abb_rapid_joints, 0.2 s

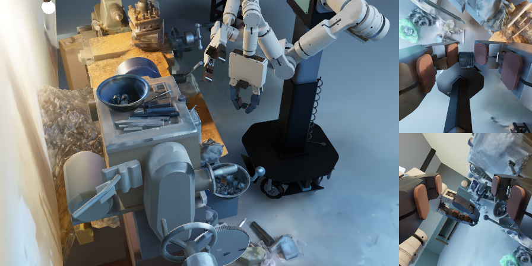R joints 131 -76 8 73 18 25 -94, 534 175 1036, 29 95 8, 46 -6 -89, 101. L joints -125 -111 107 -111 12 149 -59, 442 342 922, 0 -1 -100, 67 -74 0, 27. Torso joints 339. Base. Head 10 62. Camera 1026 1876 2258, -18 -72 -67, -97 24 0
T_ROB_R: MoveAbsJ [130.6,-76.1,8.4,73.0,18.1,24.5,-93.9], vmax, fine, tool0;
T_ROB_R: g_MoveTo 101.0;
T_ROB_L: MoveAbsJ [-124.7,-110.8,106.9,-111.1,11.9,149.3,-59.4], vmax, fine, tool0;
T_ROB_L: g_MoveTo 26.5;
Set_torso [339.3];
Set_base [0.0,0.0,0.0];
Set_head [9.9,62.1];

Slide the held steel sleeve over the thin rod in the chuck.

T_ROB_L: g_MoveTo 26.1;
Set_base [0.5,4.5,1.1];
